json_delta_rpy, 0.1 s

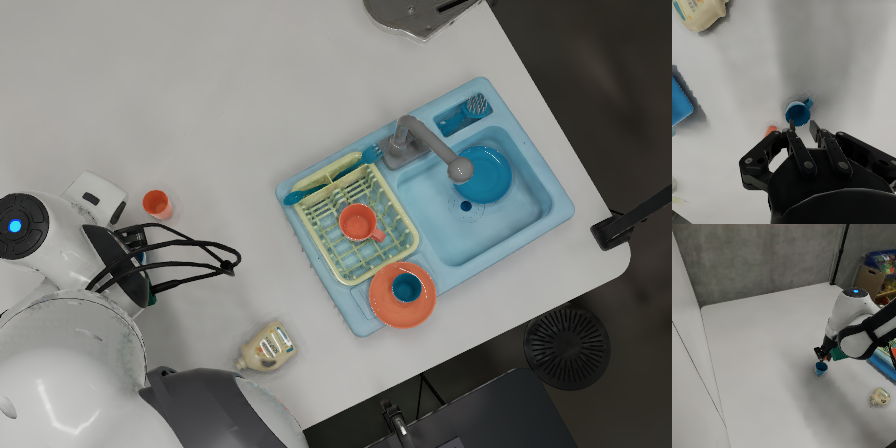R 610 155 102, 11 -2 -99, 18 98 0, 33. Camera 284 -49 1097, 22 -11 -97, -45 -89 0

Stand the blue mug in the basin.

{"arm": {"position": {"x": 4.6, "y": 0.4, "z": -10.4}, "rotation": {"roll": 0.0, "pitch": 0.0, "yaw": -0.1}, "grip": 0.82}}
